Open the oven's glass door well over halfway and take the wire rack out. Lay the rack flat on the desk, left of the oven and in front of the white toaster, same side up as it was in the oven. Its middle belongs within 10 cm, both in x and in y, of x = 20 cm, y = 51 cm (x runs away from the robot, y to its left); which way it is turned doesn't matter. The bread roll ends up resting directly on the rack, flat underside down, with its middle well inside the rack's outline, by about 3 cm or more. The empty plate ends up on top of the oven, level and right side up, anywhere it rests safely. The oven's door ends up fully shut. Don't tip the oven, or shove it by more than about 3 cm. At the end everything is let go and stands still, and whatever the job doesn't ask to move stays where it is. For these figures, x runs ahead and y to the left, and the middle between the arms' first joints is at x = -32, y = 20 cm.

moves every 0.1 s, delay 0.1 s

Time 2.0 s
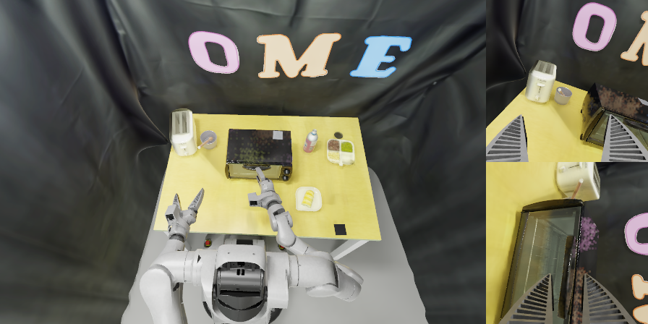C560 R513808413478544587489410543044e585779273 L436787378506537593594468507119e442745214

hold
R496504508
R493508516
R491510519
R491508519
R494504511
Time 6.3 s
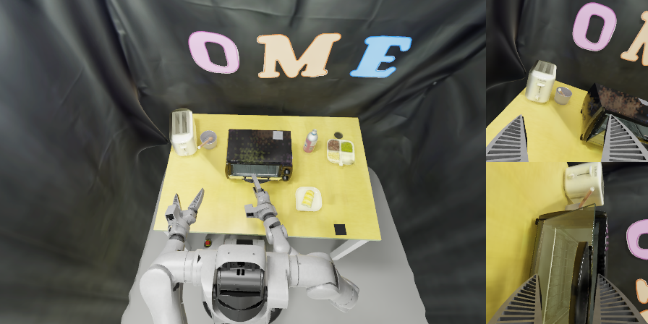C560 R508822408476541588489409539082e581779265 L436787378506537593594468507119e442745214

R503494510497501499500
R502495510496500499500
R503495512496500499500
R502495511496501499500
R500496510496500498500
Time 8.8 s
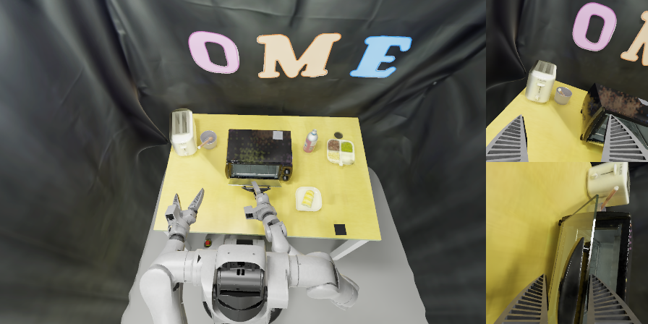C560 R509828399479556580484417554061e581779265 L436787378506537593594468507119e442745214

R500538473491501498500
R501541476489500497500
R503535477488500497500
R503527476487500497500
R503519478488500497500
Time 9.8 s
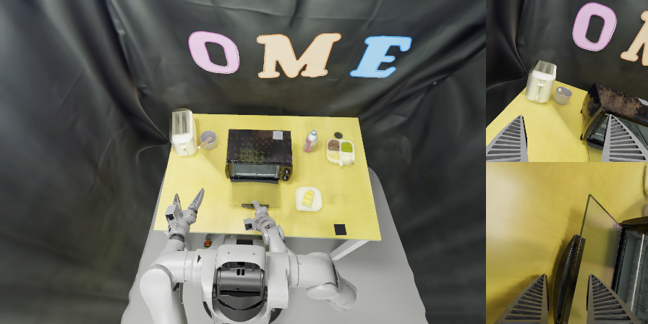C560 R511850381484577561479437575060e579780263 L436787378506537593594468507119e442745214

R499501498
R499501498
R499501498
R499501498
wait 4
R503490492
R505480484
R514478484501504504500 L506504506497503500500e474512506
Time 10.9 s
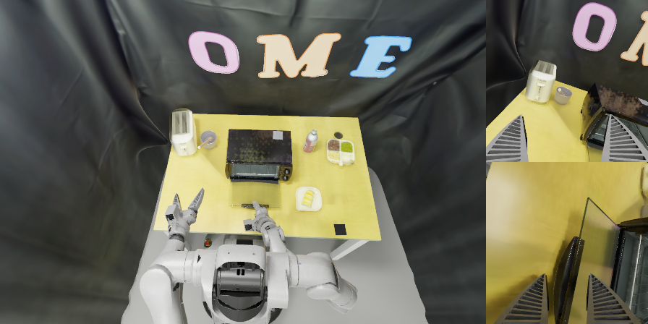C560 R511846378484577561480437575060e581778260 L436787378506537593594468507119e439747216

R522481488503509509500 L513508512495506501500e463527515
R525490495503511511500 L520507517494509502500
R523498498502510512500 L519507518494508501500
R522499502503510513500 L518505519495508501500
R521500501503509513500 L517505519495508501500e477540544
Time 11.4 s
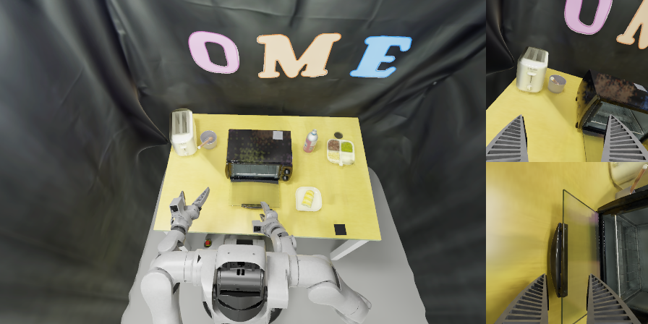C560 R520840377481570569504431572060e587771250 L442792383514546587595470500119e430760226

R519500499503509514500 L517506520494508502500e476540551
R520501500503509515500 L517507520494508503500
R522502500502509517500 L520508523494509503500
R524501501502510519500 L523510526493510503500
R527502502502512521500 L527518533492510506493
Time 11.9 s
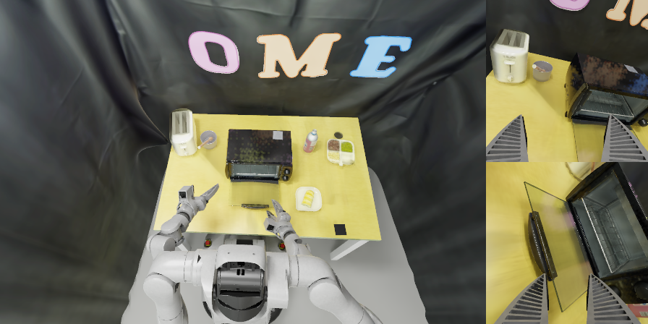C560 R532838380475558578536431563060e587764239 L453797391525556579595471490119e421777252

R530502504501513523500 L532526539491511508493e443503590
R535502507500516523500 L537533545493509510484e461501587
R537502509499518522500 L530531547497504511488e484500572
R539504510498520521500 L530529542501498508477
R541504512497522519500 L530528539504494507483
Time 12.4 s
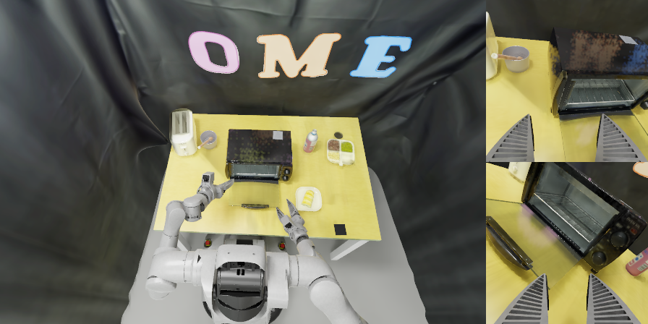C560 R549839383477547585576454546060e579763232 L472813407526568568596482481094e407780286

R540505513495523517507 L533529534505493506474
R540506515494525515507 L533529533505493506483
R539506516494526513509 L531528532505493505476
R538506516494526513506 L530526532505492505485e547509520
R537506516494526513509 L523520526504493505485e546507513
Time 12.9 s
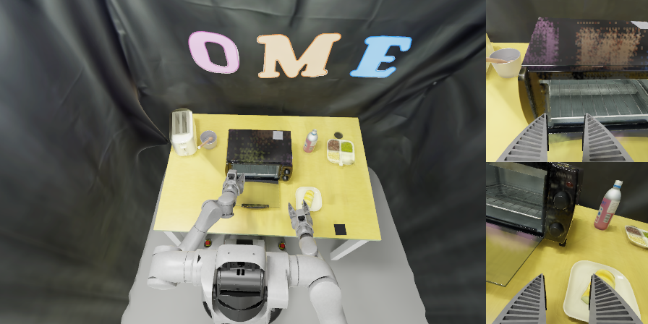C560 R568843387500552585598482511068e563770234 L489830422510564576600496491049e419783300

R537505516494527513507 L525516517502496502493
R531503515496523511507 L513507510
R525502513498519509500 L504500505e514502497
R515500509499511505500 L500497502e510502495
R506499505500504502500 L503502497
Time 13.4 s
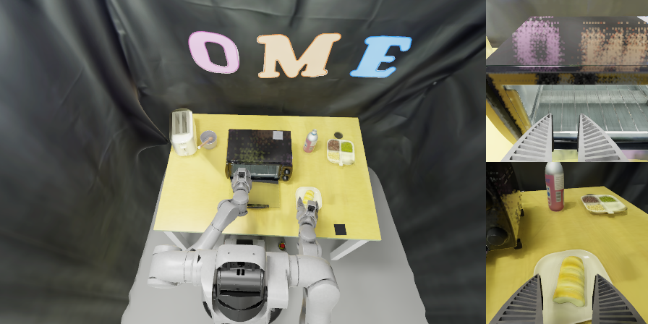C560 R583847392521561577596500474078e547778245 L495834429503561579600500496038e432785303

R503499502 L502501498
R503499502 L502501499
R504499502
R504498502
R503499501
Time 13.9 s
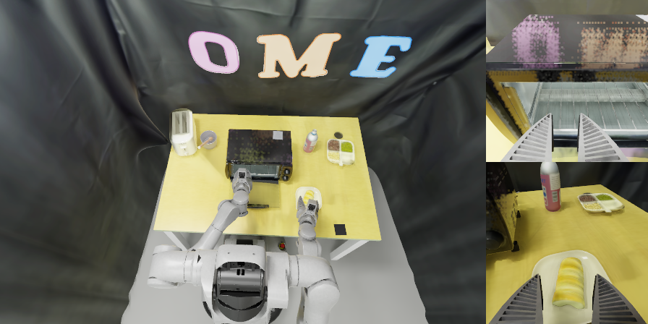C560 R584847392522561576596501472078e545779247 L496835428503562579600499496038e433785303

hold
hold
L500509508
L501518517499500501500
L501516518
L501512515
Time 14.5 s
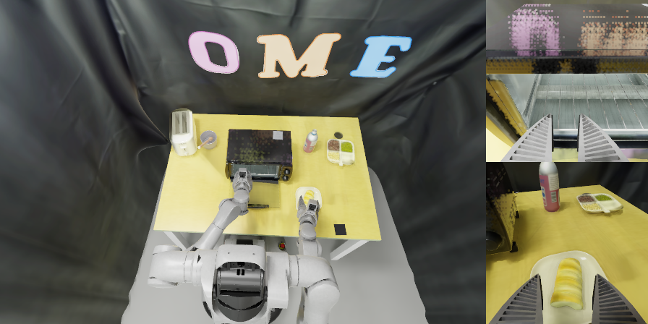C560 R585847392522561576596501471078e545779247 L496841432503563578600500496038e434785305

L500506508e505500501
L500502503e504501498
L501501500500500499491
L500501500500501500491
L500500500500501500483
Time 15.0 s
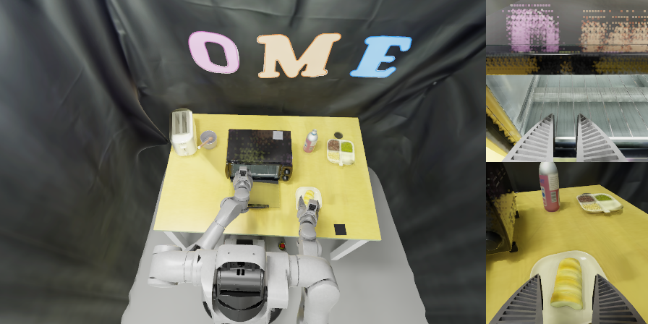C560 R585847392522561576596501471078e545779247 L497842434503562578600500496032e436784306

L500500500500500500483
L500500500500500500483
L500500500500500500491
L500500500500500500491
L500499491500500500491
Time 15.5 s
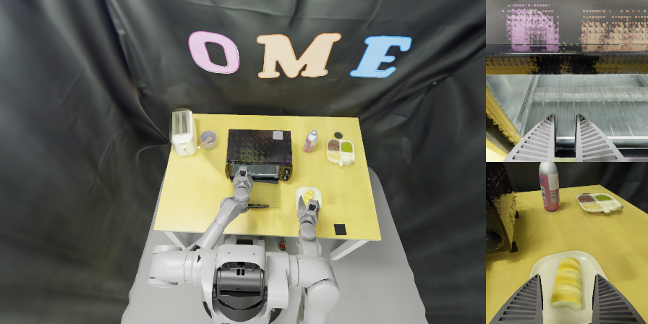C560 R585847392522561576596501471078e545779247 L497842434504562578600500496029e435785305

L500499481
L500501470
L500501465e502506466
L500501456e502505456
L501502449
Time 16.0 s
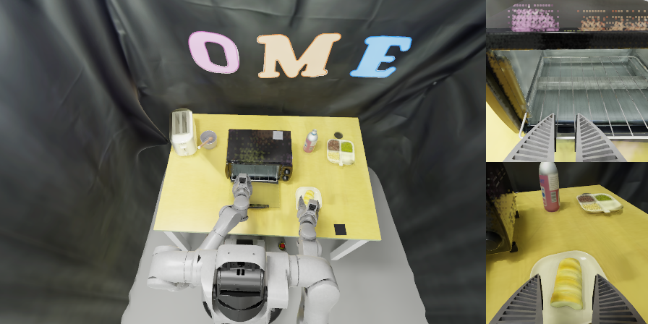C560 R585847392522561576596501471078e545779247 L496842423503562578600500496029e434786295

L501502446
L499502446
L499502446e498495449
L499502447e500492448
L501502446
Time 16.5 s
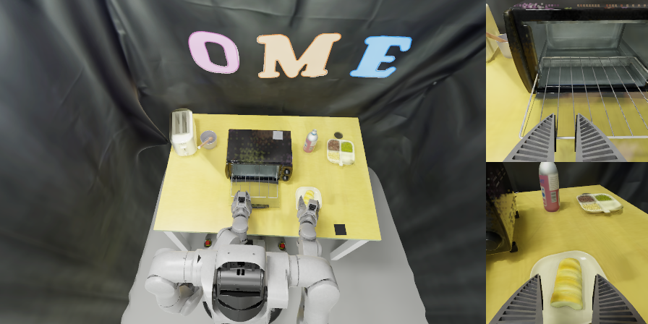C560 R585847392522561576596501471078e545779247 L495841397503562578600500496029e430785273

L500501446
L499501457
Re500500499 L499502478e495494484
L498500484e497495488
L498498490
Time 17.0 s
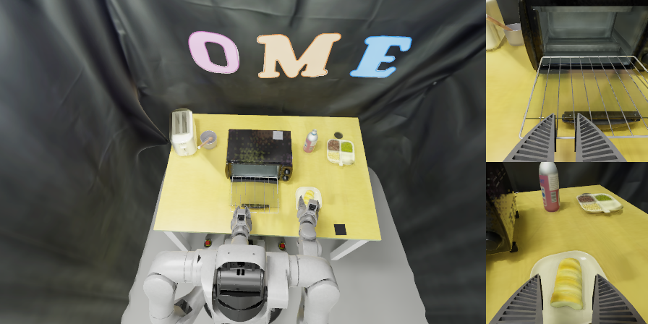C560 R585847392522561576596501471078e545779247 L495842377504563578600500496029e427781257

L499499495
L499498501
L499497501
L499497501
L499497501
hold
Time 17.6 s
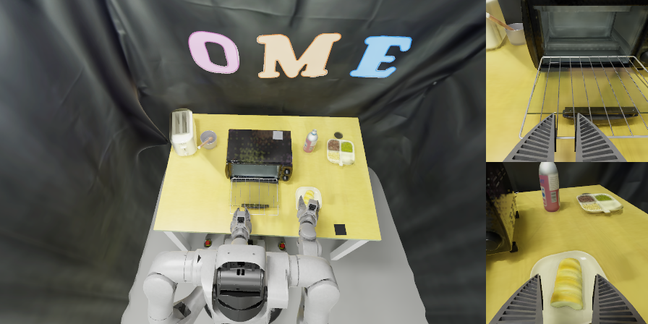C560 R585847392522561576596501471078e545779247 L495842376504563578600500496029e425780255

hold
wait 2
L487500500
L473499499
L456499497
L447500494e469479476
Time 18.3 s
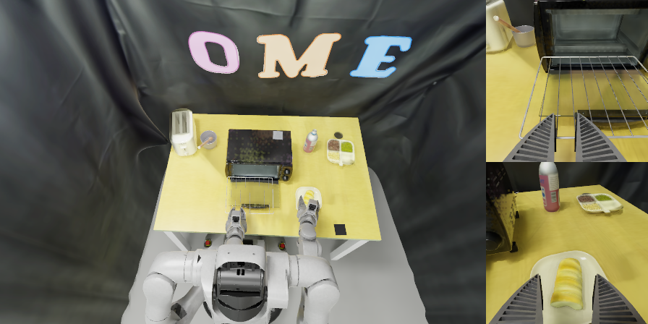C560 R585847392522561576596501471078e545779247 L486841377503562578600500496029e421778253

L442501494e468475475
L443504492
L442505494
L442507494
L442508495
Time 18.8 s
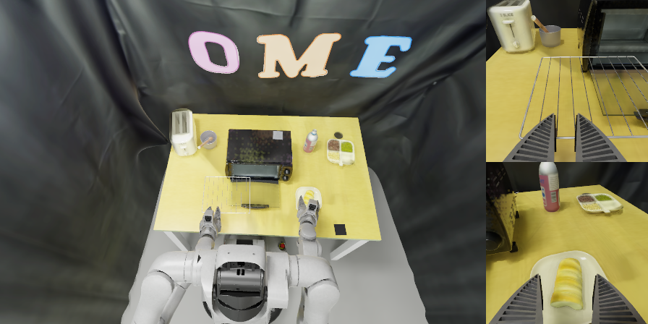C560 R585847392522561576596501471078e545779247 L452841378503562579600500496029e403764243

L442510495499500499490
L442511495e485477488
L441510495
L445518502
L450526510497500500490
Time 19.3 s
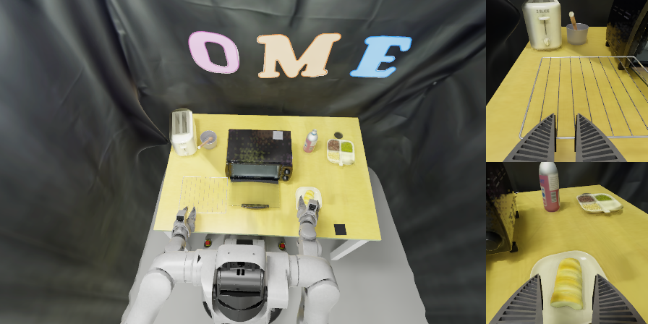C560 R585847392522561576596501471078e545779247 L424845378503562578600500496029e394754240

L463527516496500500490
L474524519
L487520513
L495515507
L499508504500500499514
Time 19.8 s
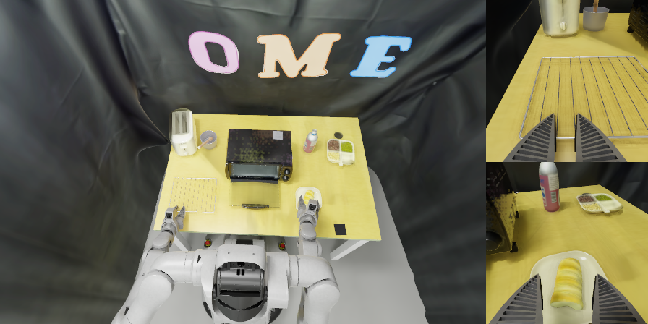C560 R585847392522561576596501471078e545779247 L410857384503565576600500496029e390757247

L499502503500500500510
L500500502500500500506
hold
hold
hold
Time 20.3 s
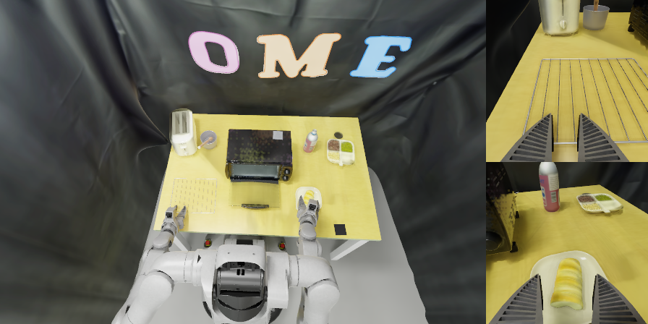C560 R585847392522561576596501471078e545779247 L410858385503565576600500496037e391757248

hold
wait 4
R501506505 L502489495
R503512510 L504478490
R504515514501499500500 L523482489500502499494
R505515515 L541492490500504499494
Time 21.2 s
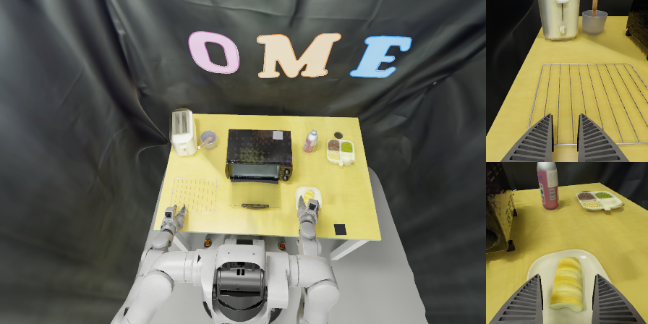C560 R585851395522561576596502472078e546780250 L413852383504565576600499495035e391756246

R506514514 L554498493500505500488
R506512513 L559500495501506500491
R503506508500499499494 L562499498502507500487
R502501503500499499494 L560498500502506500492
R501500501500500499488 L561497502502506500490e517518506
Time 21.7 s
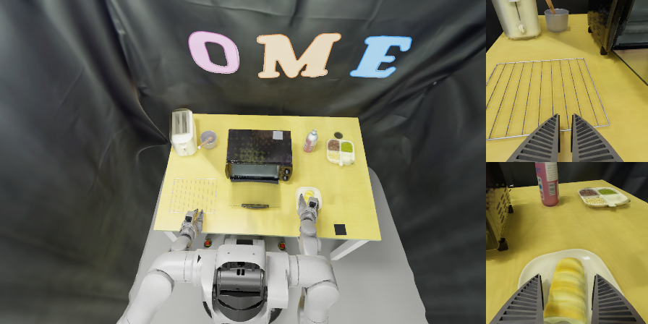C560 R587856400521561577596501472075e547782255 L441854378512565575599499485015e394759246

R500500501500500499488 L560497502502506500494e519519506
R500499501500500500488 L553498504502505499500
R500500500500500500488 L545499508502504499500
R499500500500500500488 L536501512501503500495
R499500500500500500488 L532501516501503500495
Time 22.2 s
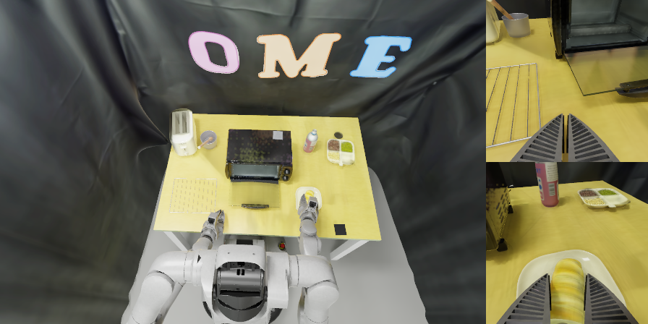C560 R588856400522561577596501472050e548782255 L469854377520563575597499475002e402768251

R498490500500500500488 L530500519501503500500
R497481500500500500488 L529500520
R496473500500500500488 L518484518501501500500
R496470498499500500494 L508469516
R498474498500500500494 L503459516
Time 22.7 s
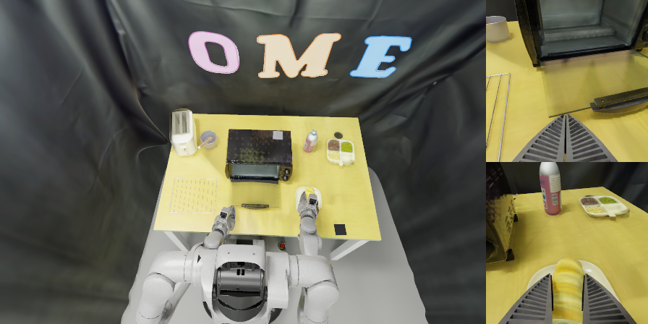C560 R586847401521560577596501473045e547782254 L482852383523563574596499471000e408776259

R499480498500500500494 L502454519
R500491497499500500504 L500451525
R501498498 L500449532
R501501498 L500452541504500499500
R501501498 L500456547505500499500
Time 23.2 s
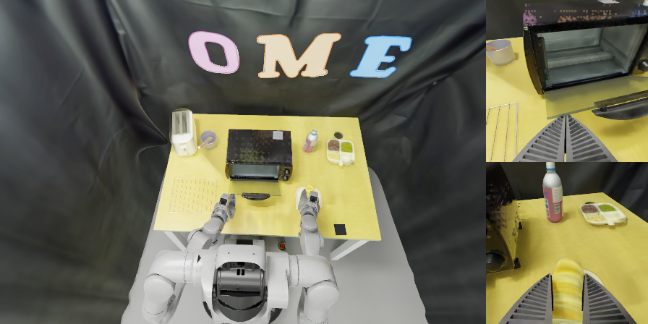C560 R585840401521560577596500473045e547782254 L483832394523563574596499471000e411779266

R501501498 L501465546504500499500e515512537
R501501498 L502471545504500499500e514510537
L501481538503499499500
L499487532
L500491527
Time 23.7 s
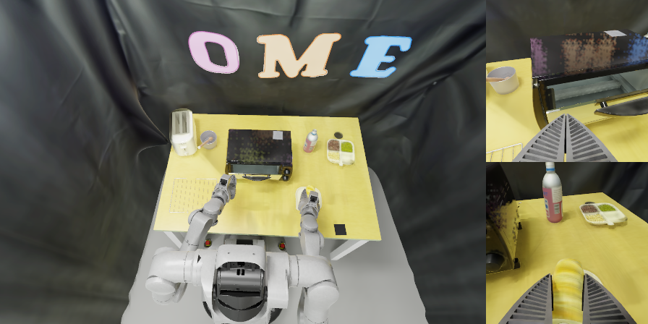C560 R585840401521560577596501473045e547782254 L483819414524559577596500471000e417784283

L501493525
L502495514
L502497505
L502499501
hold
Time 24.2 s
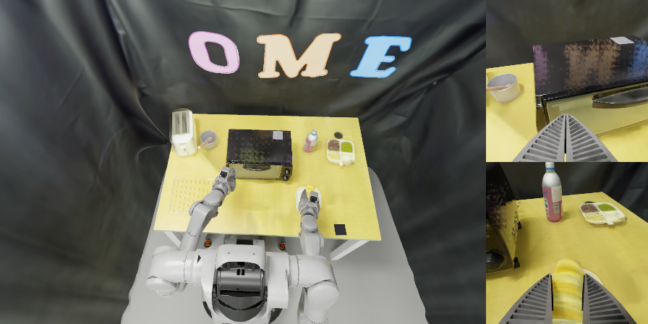C560 R586840400521560577596500473045e547782254 L483817422523558578596500471000e419784290

hold
hold
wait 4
R487499499500495500500 L492495489
R473499498500490500500 L485491478
R452499495500483501500 L476488467500500500514
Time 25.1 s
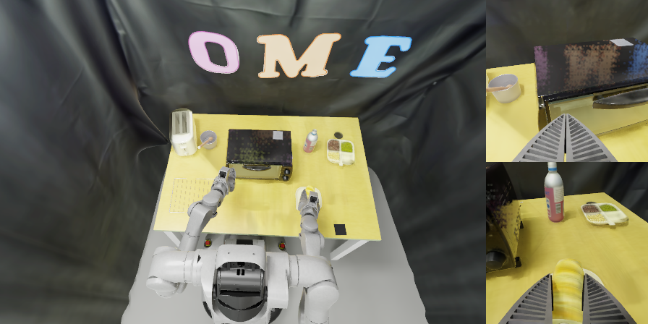C560 R582840400517560578598500478045e550781252 L481814419524558578596499471000e417783285

R440498493500478500500 L470487462500500500506
R435497493500476500500 L459487462501497500510
R435496493500476500500 L452487464502495500506
R436496493501476500500 L450487465503495499516e475471438
R436496493501476499500 L450487466504495499513e478465436
